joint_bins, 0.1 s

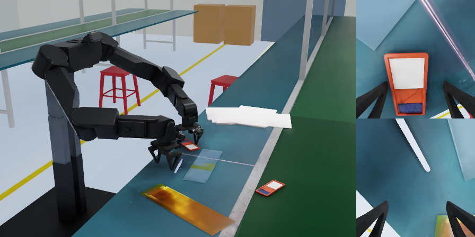R joints -57 27 52 -54 -53 49 89, 654 -231 48, -1 1 -100, 92 -40 -1, 83. L joints 63 -14 -81 62 68 8 -79, 641 56 17, 0 -2 -100, -64 -77 1, 83. Torso joints 100. Base. Camera 1273 -1611 793, -35 87 -34, 93 38 0

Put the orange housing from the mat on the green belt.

128 128 128 128 128 128 128 215 130 128 124 128 131 128 129 213 128 128 128 128
